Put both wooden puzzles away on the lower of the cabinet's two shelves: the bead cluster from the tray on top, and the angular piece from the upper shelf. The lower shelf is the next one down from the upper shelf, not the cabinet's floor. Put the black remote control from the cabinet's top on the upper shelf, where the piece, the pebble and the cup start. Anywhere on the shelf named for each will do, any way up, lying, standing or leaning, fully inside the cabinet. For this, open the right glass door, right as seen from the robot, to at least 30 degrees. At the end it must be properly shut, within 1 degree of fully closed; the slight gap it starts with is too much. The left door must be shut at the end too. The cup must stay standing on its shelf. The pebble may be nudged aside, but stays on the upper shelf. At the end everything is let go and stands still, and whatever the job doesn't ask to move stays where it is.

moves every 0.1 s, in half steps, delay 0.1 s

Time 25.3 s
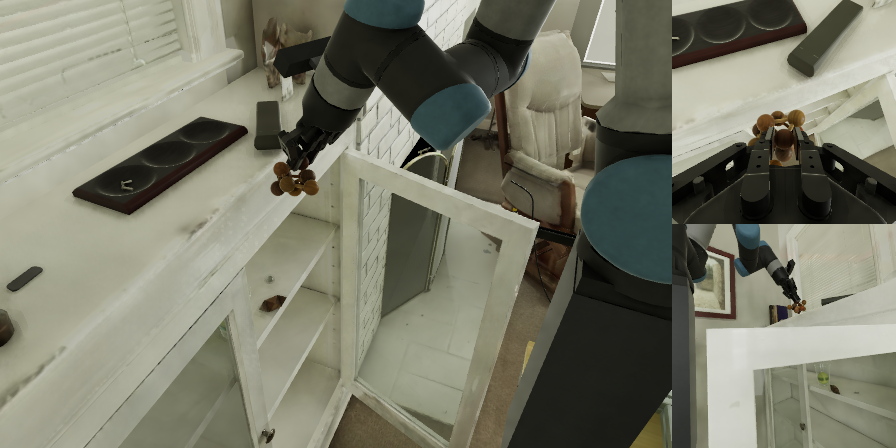C536 R487592412463585538572500569022

R517656532500494500490
R516656531
R513656532502494501490
R512656529502494501490
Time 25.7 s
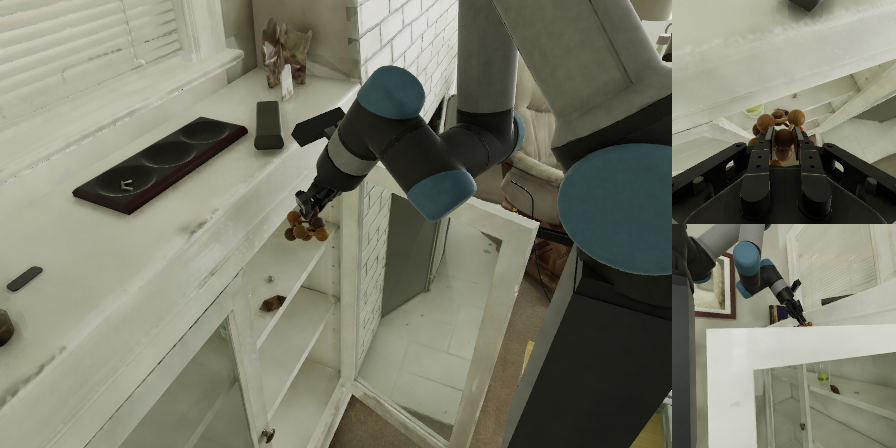C536 R490623419462584537570500572022

R512658526502494501490
R509658523501494503490
R509658520501494503490
R507658519502492504490
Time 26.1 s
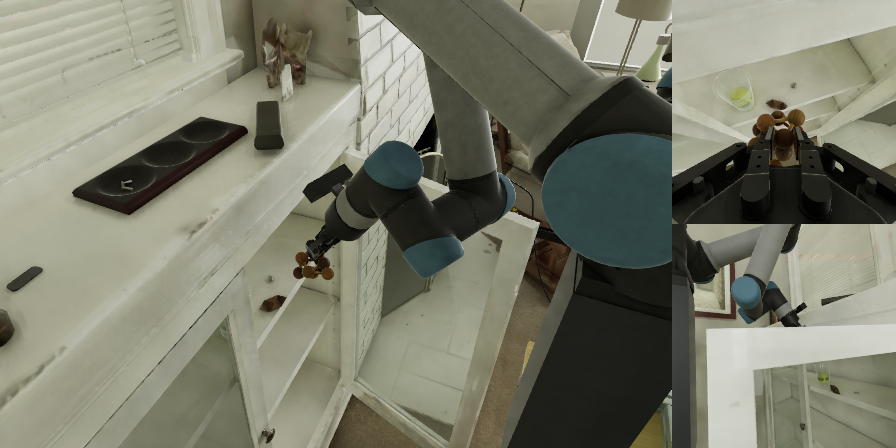C536 R492647423459584537567500574022

R508658517502492501490
R508660517502492501490
R508658514502494501490
R508658514502494504490
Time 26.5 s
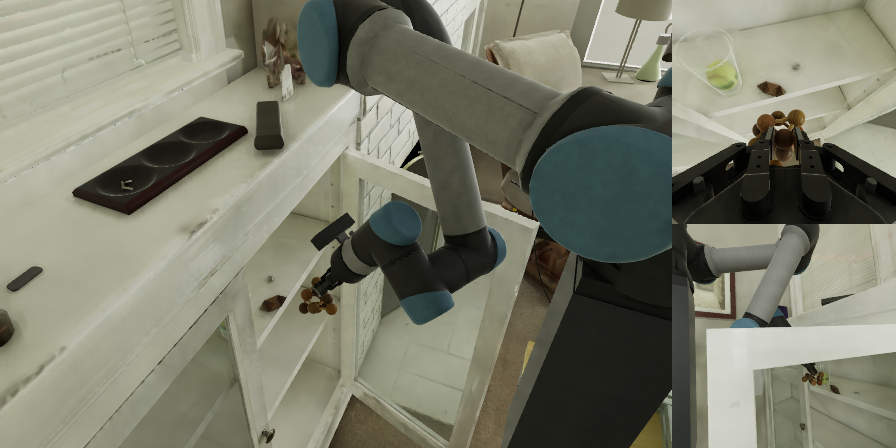C536 R493675427457583536563500577022

R508658514502494504490
R509660515501492503490
R508660514502492501490
R509658513502492501490
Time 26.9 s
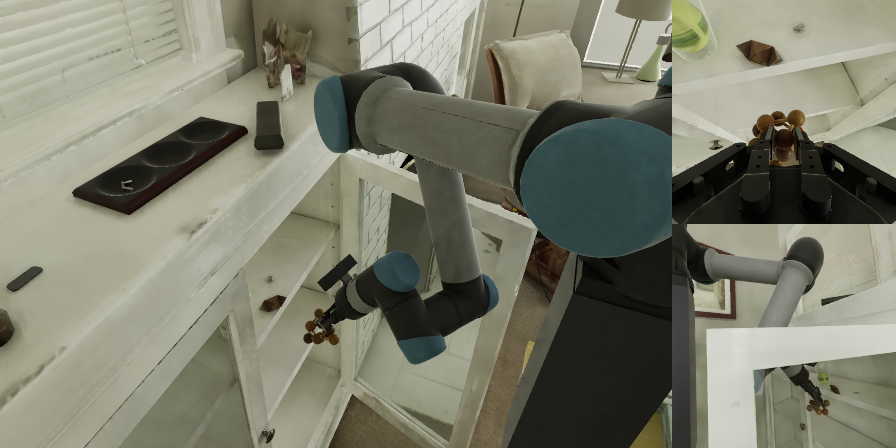C536 R494707430453581534559500580022

R510658511502494501490
R509658513501494503490
R508660514501494503490
R485648524501492503490
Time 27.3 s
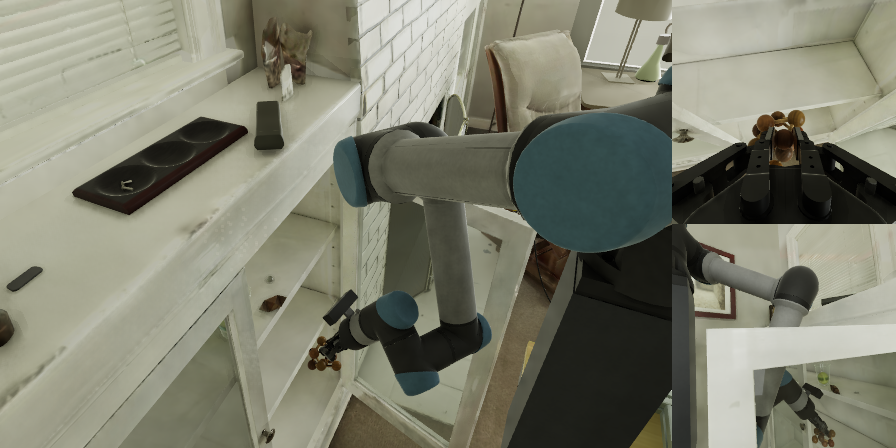C536 R495735433450580534556500583022

R465636532500494500490
R431600546499496497490
R411574550498496496490
R390540554498496496490
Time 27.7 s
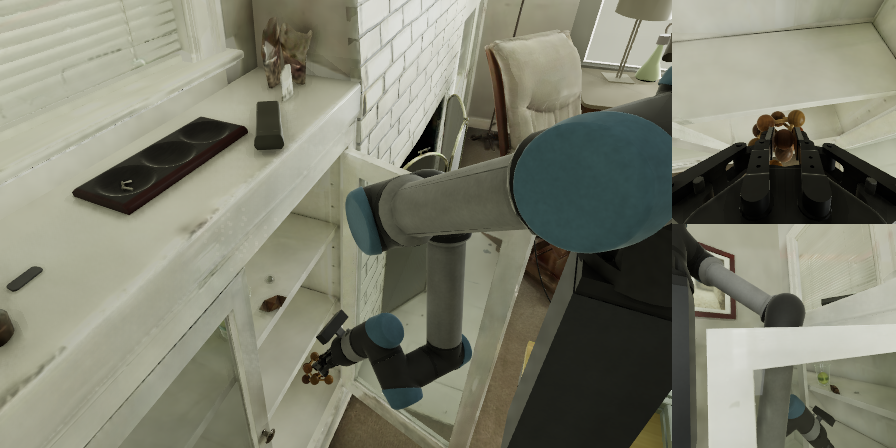C536 R486754443450581532554500584022

R385526555496498495490
R390512547
R402512540498498496490
R427514525
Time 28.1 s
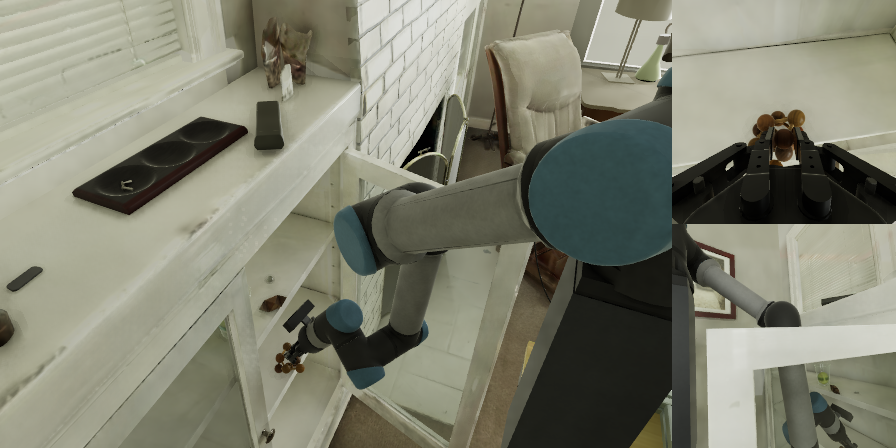C536 R467757454452582531554500584022

R444518514499498497490
R465522504
R471526498
R484520492
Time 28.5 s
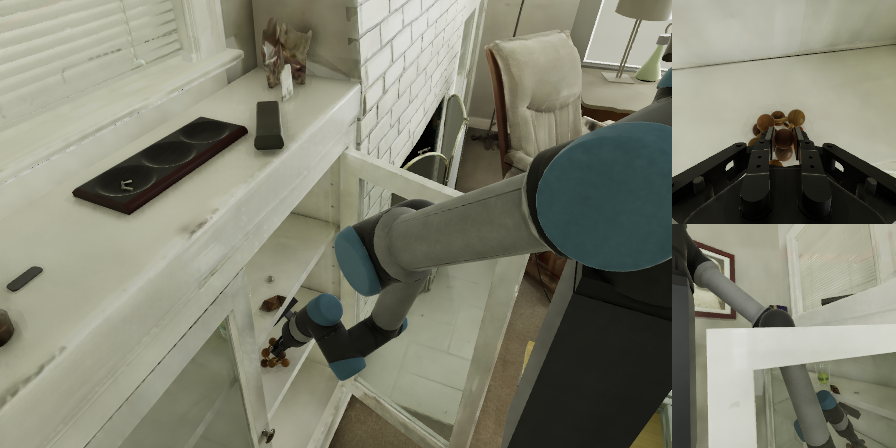C536 R459760458453583530554500584022

R489512488
R495504485498498499530
R494504487498498499530
R495504485500498500530
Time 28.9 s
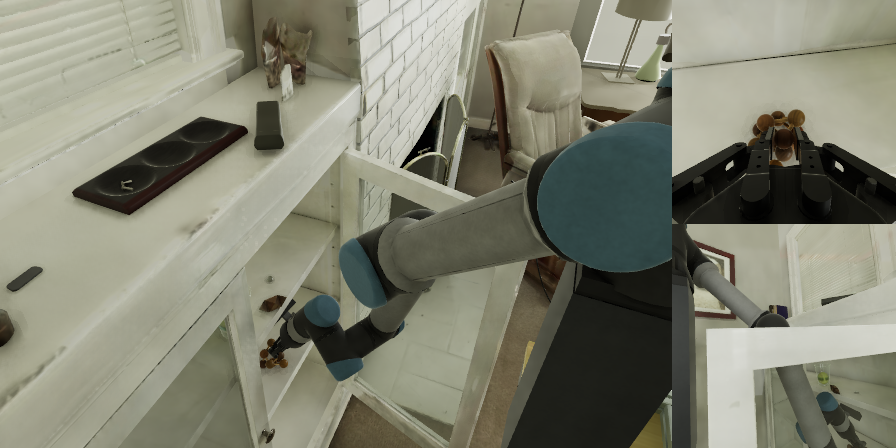C536 R459761458453583530554500584031

R493502489500498500521
R496502491500498500508
R497502493
R498500496
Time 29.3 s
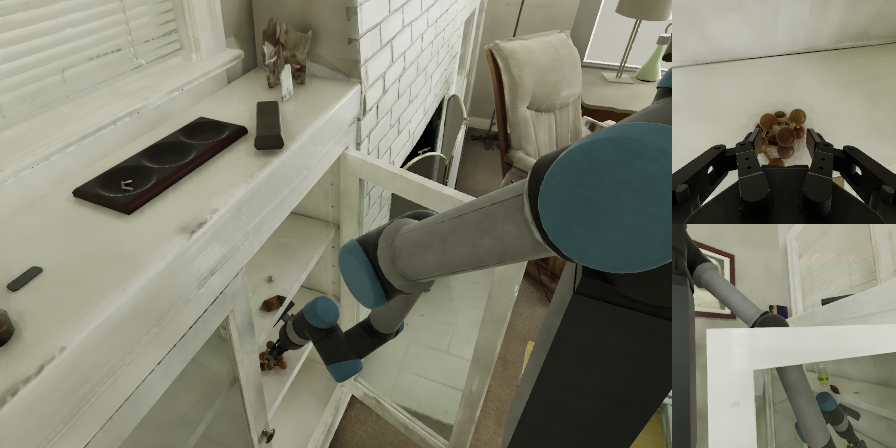C536 R458761457453583530553500585052

hold
hold
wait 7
R515484491
R532468480
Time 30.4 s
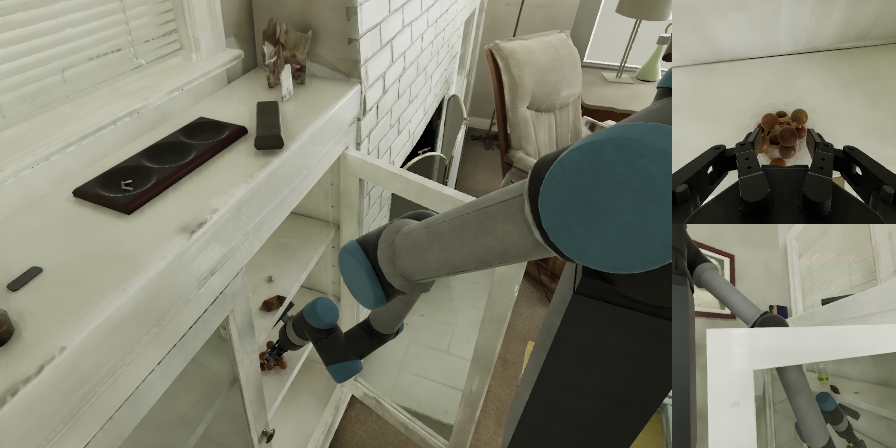C536 R458761456453583529553500585052

R561470463500500500508
R578482462502502501508
R606500451503502502521
R621506444502504504514
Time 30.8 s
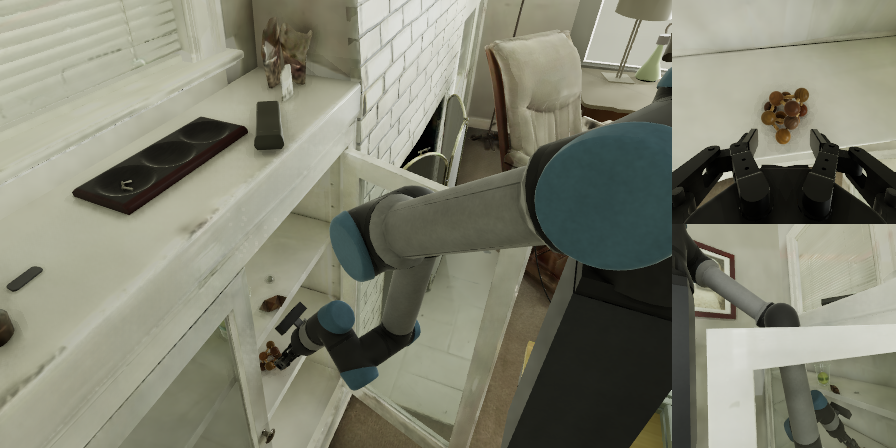C536 R471757447452583530552500585061

R615488442502506504521
R597470443504508505509
R562426454506514506511
R538398462506518509500
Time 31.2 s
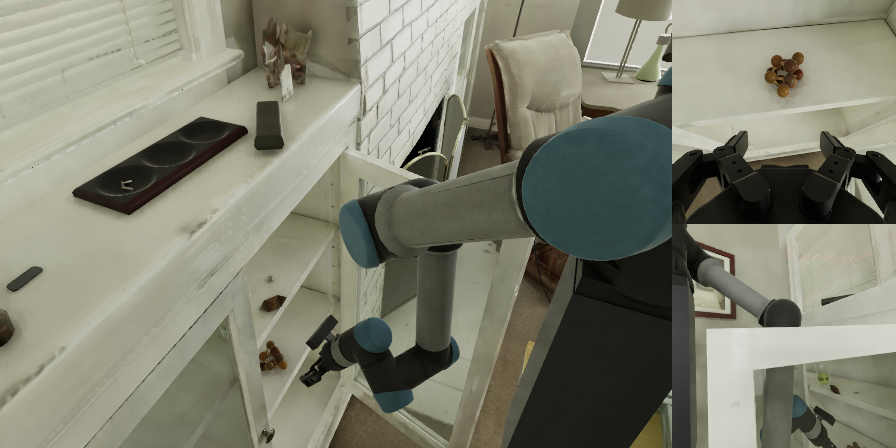C536 R486754437451581532554500584082

R513366472508522510500
R499358471509520508500
R492352471509520508500
R490352470508522510500
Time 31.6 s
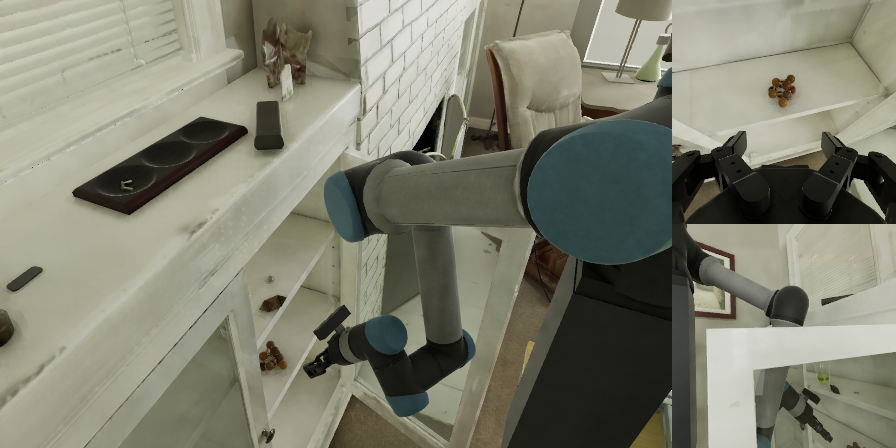C536 R489731430451576542564499577085

R490352470510522511500
R490350470508522510500
R489360472509520508500
R490368475507518507500
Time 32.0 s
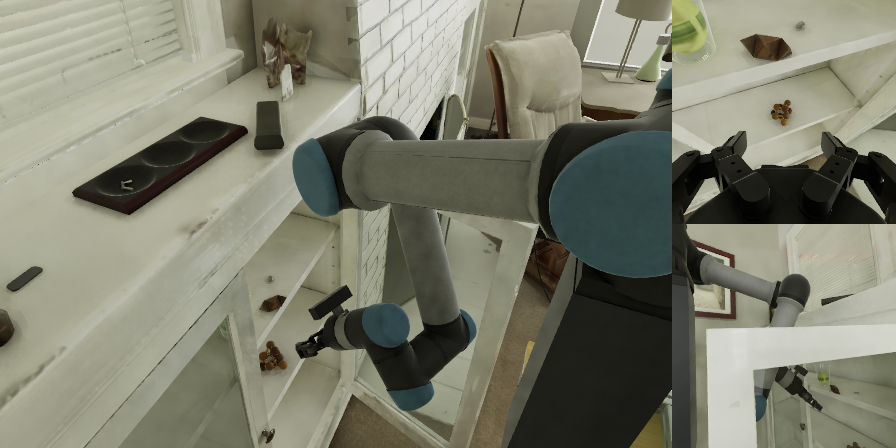C536 R487702424453570553575499567085

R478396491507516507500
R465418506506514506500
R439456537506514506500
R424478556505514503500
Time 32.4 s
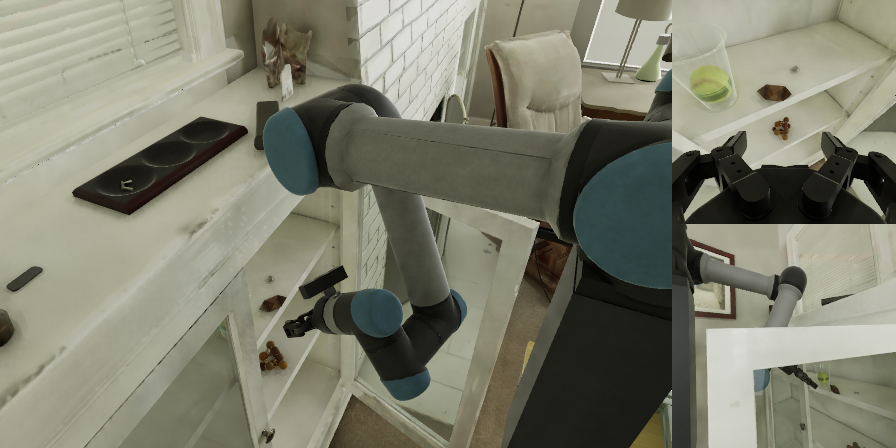C536 R482687423455566560580500560085

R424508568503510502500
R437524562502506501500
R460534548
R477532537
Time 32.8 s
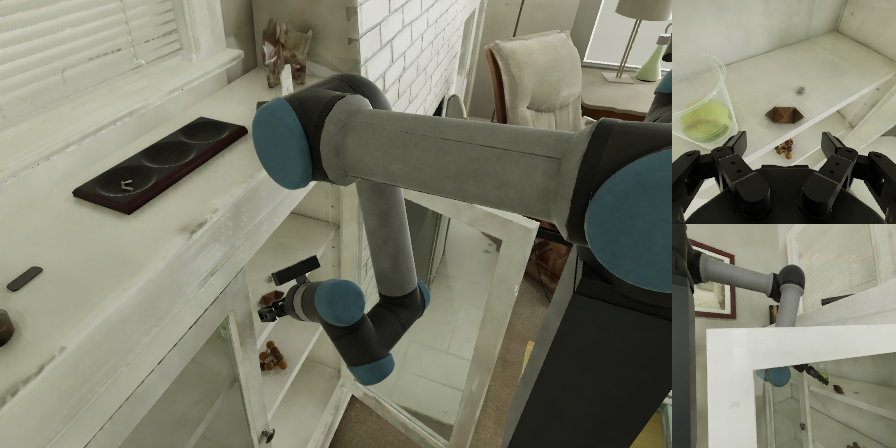C536 R470688433457565563583500556085

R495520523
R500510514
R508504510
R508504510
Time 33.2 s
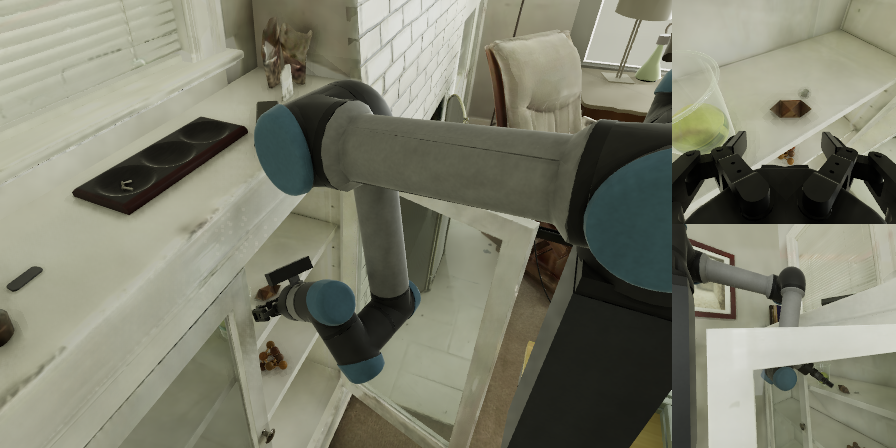C536 R467691436457565563582500557085

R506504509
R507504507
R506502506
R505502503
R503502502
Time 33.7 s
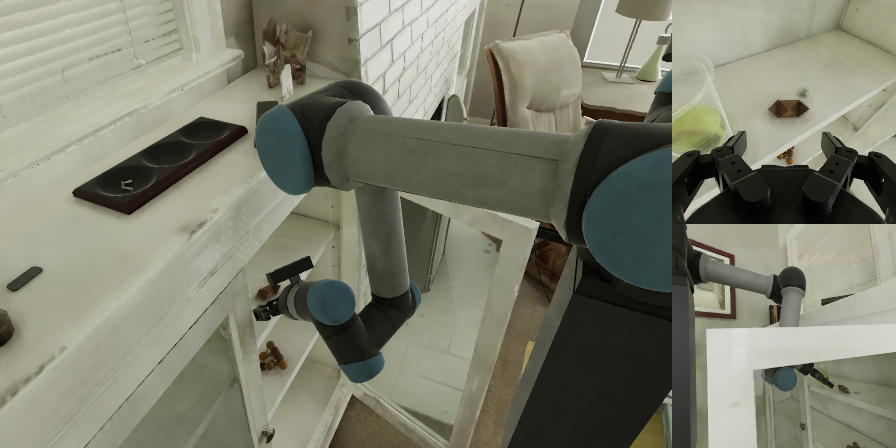C536 R467692437457565563583500556085

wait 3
R493500519502494501500
R484500537502488501500
R476502553500482500496
R474504552500480500500
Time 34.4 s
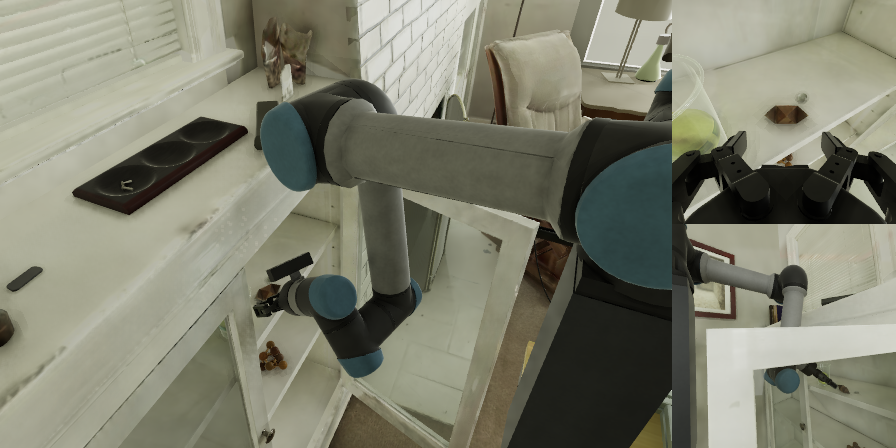C536 R466692442454564561580500560085

R474510545500486500495
R474518533502492501500
R480522520
R485522516
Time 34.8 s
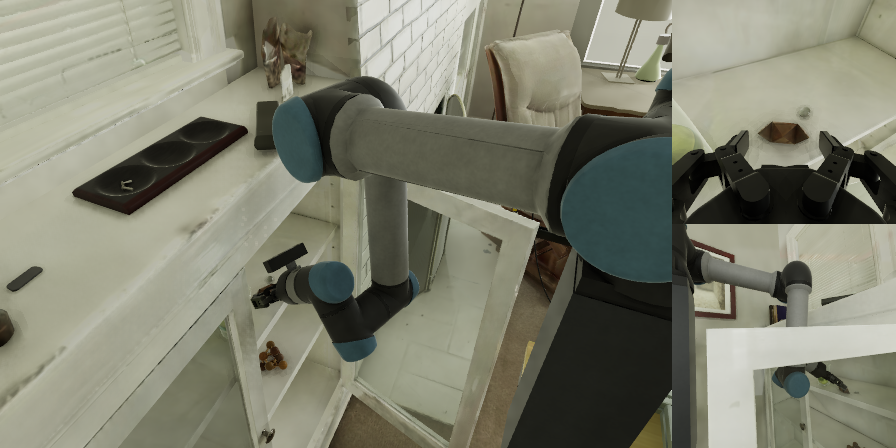C536 R462695448450564558576500565080

R492512509500500500460
R496506502500500500460
R499500497500500500460
R498500496500500500460
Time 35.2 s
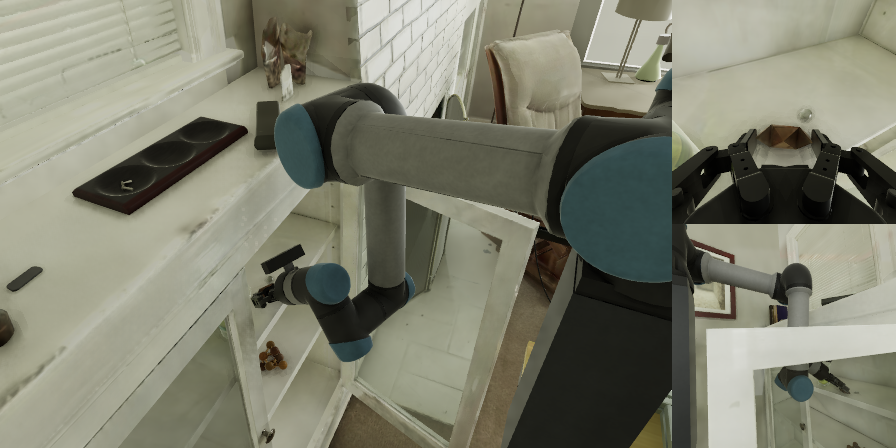C536 R461696450450564559576500565062

R498502496498500499460
R498502496498500499460
R498500496500498500460
R498500496
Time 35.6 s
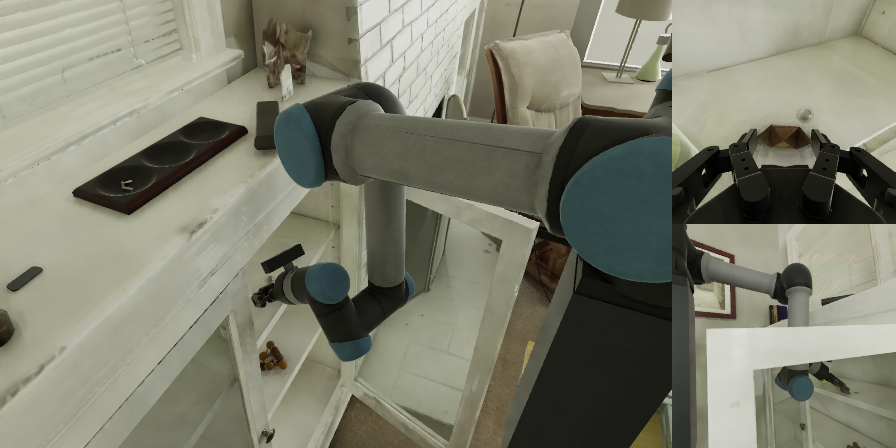C536 R461696450450564559576500565061

R498502496
hold
hold
R504488498
R511474498
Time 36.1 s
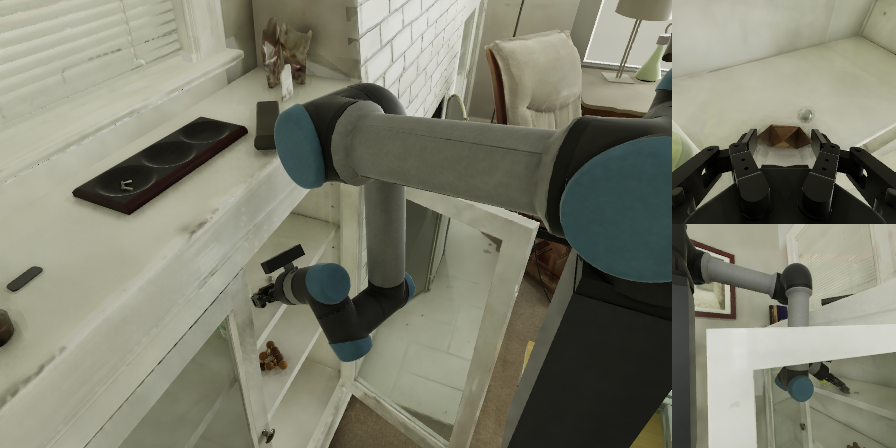C536 R461696450450564558576500565061

R514464500
R512462503
R506474506
R503484507
